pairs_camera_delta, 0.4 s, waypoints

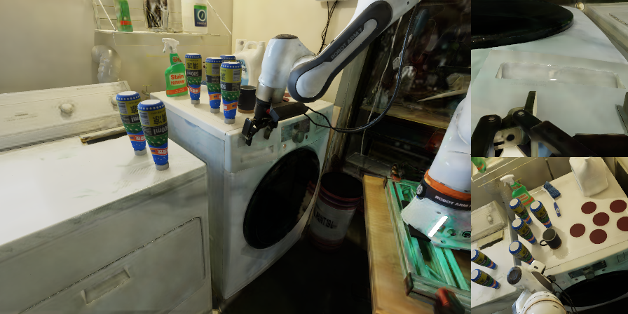R 78 -55 820, -16 78 60, -77 28 -57, 88. Camera 308, 4 -87 -49

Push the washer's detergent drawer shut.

position x=+21 y=-2 z=-36 rotation rx=+1.1 ry=-1.3 rz=-0.4
